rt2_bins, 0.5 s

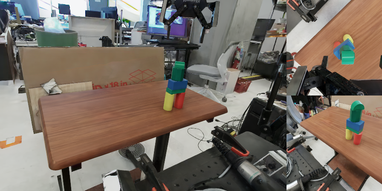R 492 -47 227, -1 0 -100, 64 77 -1, 83. Camera 112 310 273, 78 -49 -40, -50 -86 9

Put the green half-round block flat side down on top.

0 128 128 128 128 128 128 0
